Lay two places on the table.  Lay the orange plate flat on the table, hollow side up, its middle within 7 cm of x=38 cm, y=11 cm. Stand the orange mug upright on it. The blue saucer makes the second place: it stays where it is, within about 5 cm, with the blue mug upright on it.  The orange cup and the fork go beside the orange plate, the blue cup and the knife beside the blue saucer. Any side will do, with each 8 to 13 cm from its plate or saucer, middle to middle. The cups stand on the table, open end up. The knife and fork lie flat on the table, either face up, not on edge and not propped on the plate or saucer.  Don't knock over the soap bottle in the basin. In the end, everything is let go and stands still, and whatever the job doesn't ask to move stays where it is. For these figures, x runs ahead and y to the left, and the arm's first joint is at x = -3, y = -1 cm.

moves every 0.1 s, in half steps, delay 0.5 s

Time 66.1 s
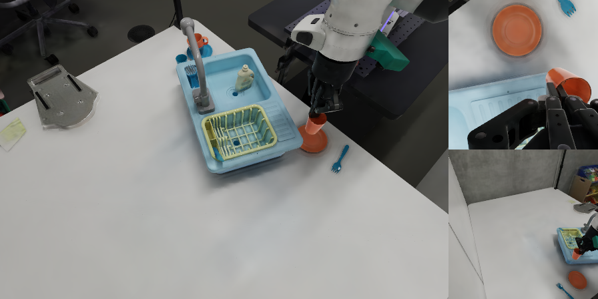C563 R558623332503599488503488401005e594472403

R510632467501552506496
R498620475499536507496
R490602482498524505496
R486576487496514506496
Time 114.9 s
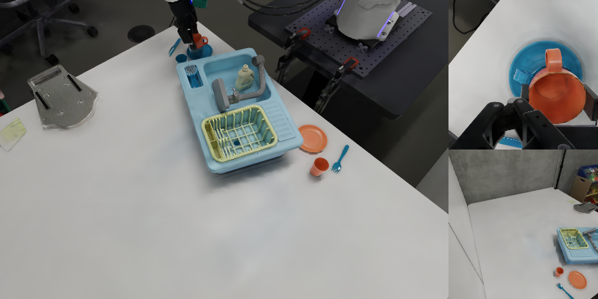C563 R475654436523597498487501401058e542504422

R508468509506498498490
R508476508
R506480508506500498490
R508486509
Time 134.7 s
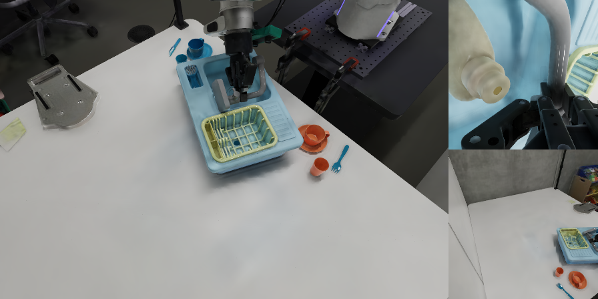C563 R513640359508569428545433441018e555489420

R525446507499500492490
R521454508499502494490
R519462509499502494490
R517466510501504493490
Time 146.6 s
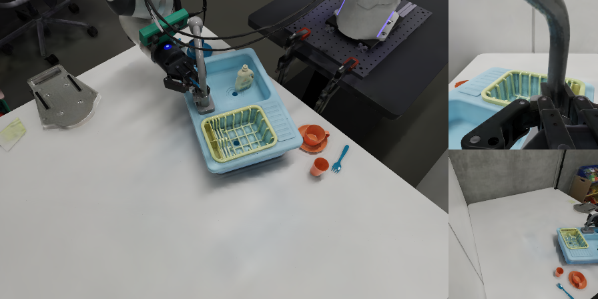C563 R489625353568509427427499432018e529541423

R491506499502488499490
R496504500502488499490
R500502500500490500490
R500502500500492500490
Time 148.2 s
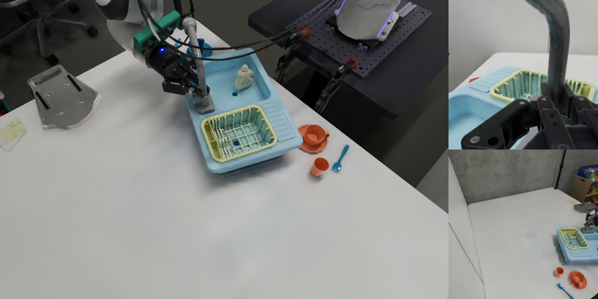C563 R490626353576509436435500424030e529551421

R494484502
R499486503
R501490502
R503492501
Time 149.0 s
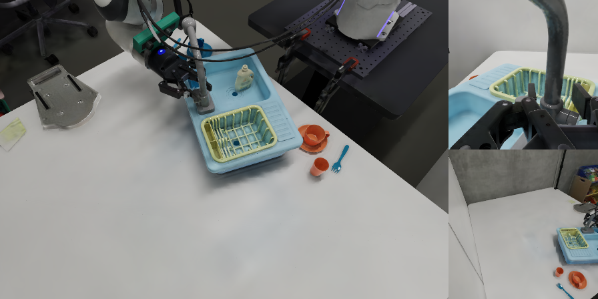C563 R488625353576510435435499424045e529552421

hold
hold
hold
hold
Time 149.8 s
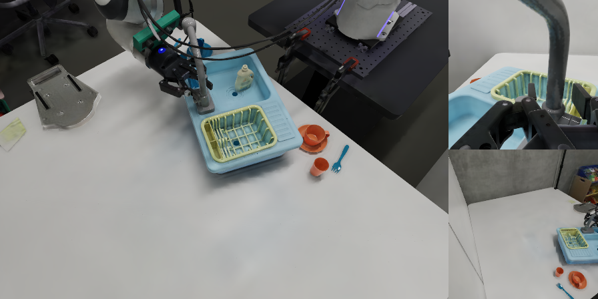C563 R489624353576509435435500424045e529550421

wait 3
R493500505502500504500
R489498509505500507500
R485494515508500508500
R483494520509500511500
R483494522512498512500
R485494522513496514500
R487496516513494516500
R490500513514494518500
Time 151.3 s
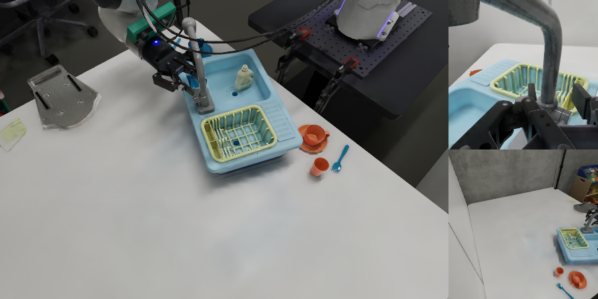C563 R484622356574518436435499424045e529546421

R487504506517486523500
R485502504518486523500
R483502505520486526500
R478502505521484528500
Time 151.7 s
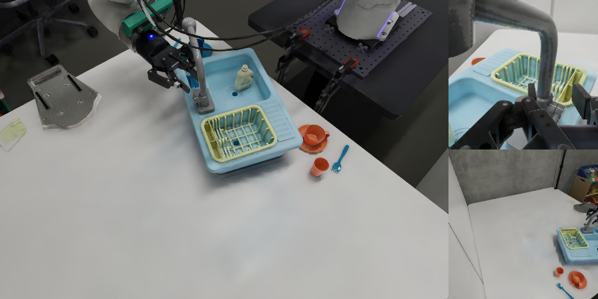C563 R482622356574529439437498422045e530542419

R474500505524484531500
R471496504526482535500
R459486500529486538500
R450476495532488539500
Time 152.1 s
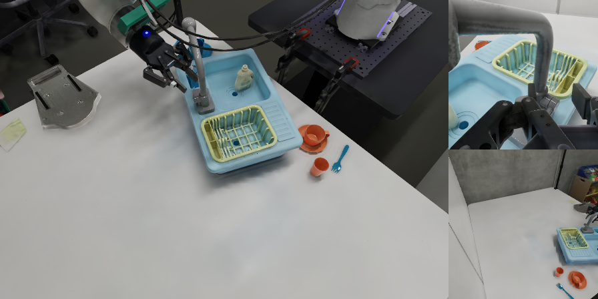C563 R479622356573542446442497419045e531537416

R442460488528500534500
R435448480525510528500
R445452482519516518540
R453460487516518513540
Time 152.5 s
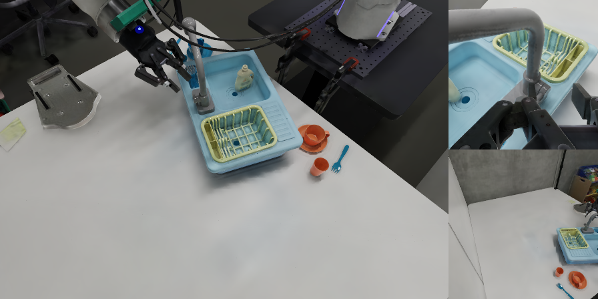C563 R473620355566562459449497414045e533531411

R464476492512516508540
R470486491511514504532
R479494492510510502524
R483498492509508501515
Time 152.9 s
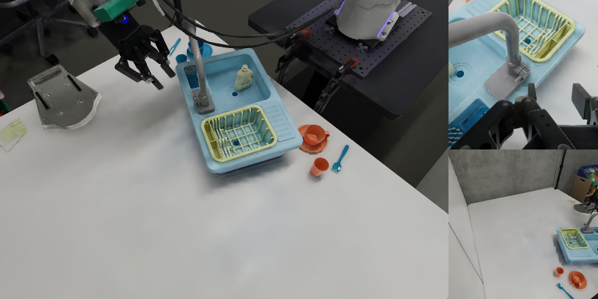C563 R464613352556575464448497415047e535526407

R488502492506506499506
R492504492506506499500
R493506494506504498500
R496508495506504498500
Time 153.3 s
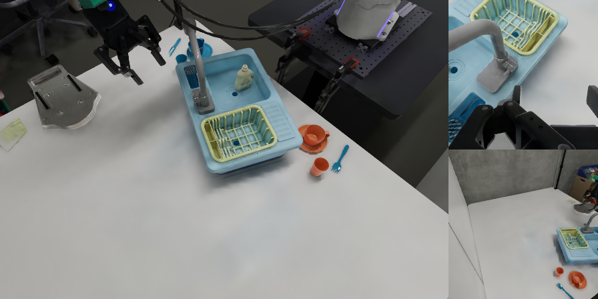C563 R459609351550578463443497418082e536523406

R496508495506504498500
R496508495506504498500
R498508494
R498508496
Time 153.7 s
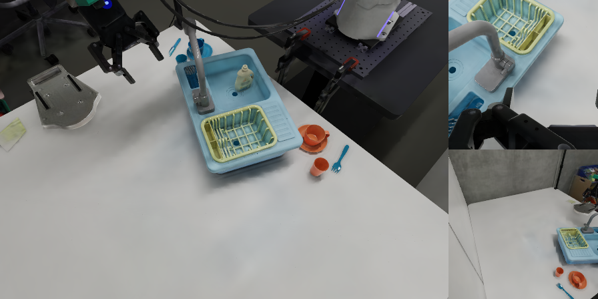C563 R459608351549579463442498419088e536523406

R499506498
hold
hold
R503496501
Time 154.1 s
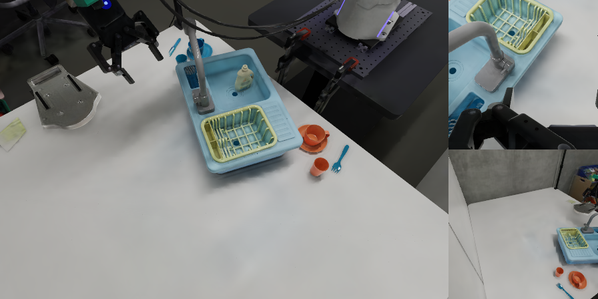C563 R458608351549579463441499420088e536523406

R504494500
R504494500
R503496501
hold
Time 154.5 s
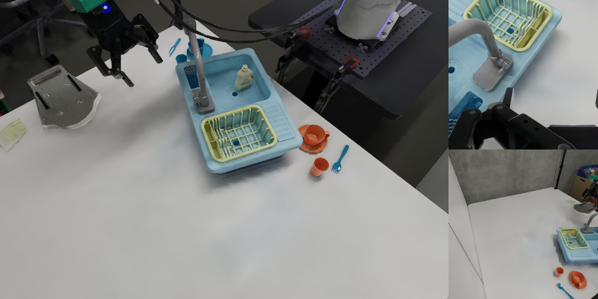C563 R458609350549580464440500420088e536525406

hold
hold
hold
hold
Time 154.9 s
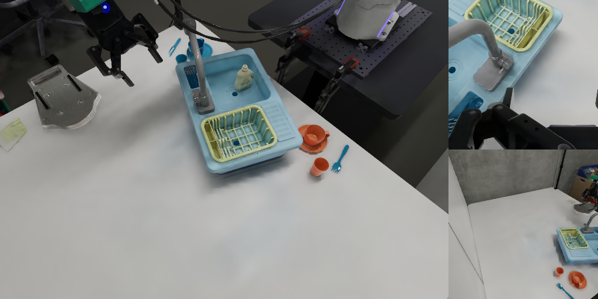C563 R458609350549580464441501419088e536525406

hold
hold
hold
hold
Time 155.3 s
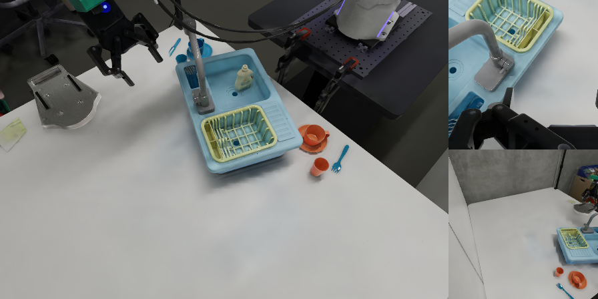C563 R458609350549579464441501420088e536525406

hold
hold
hold
hold
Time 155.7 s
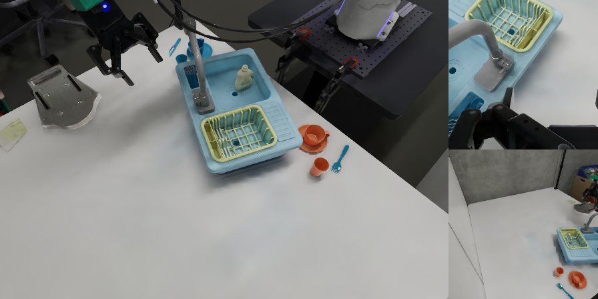C563 R458609350549579464440500420088e536525406

hold
hold
hold
hold
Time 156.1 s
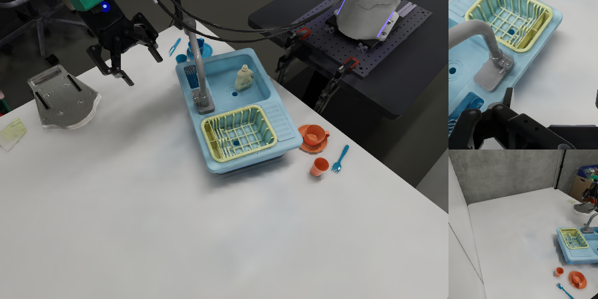C563 R458609350549579464440500420088e536525406

done
